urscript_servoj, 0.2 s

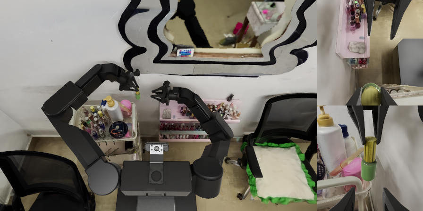R joints -55 25 41 -98 -75 26 47, 449 24 348, 17 97 -18, 99 -17 0, 29. L joints 106 -41 -97 78 110 -53 -60, 466 113 374, -2 -65 -76, -100 1 2, 19. Camera -171 -1 1218, 53 -1 -85, 1 -100 1
servoj([-0.9617, 0.4342, 0.7079, -1.7088, -1.3142, 0.4528, 0.8133]) # right
rq_move(180) # right
servoj([1.8459, -0.7141, -1.6976, 1.3698, 1.9145, -0.9177, -1.0437]) # left
rq_move(207) # left

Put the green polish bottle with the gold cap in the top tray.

servoj([-0.9215, 0.5036, 0.6802, -1.7400, -1.3442, 0.4878, 0.8053]) # right
rq_move(178) # right
servoj([1.8970, -0.9069, -1.7186, 1.4887, 1.8673, -0.7127, -1.0326]) # left
rq_move(241) # left
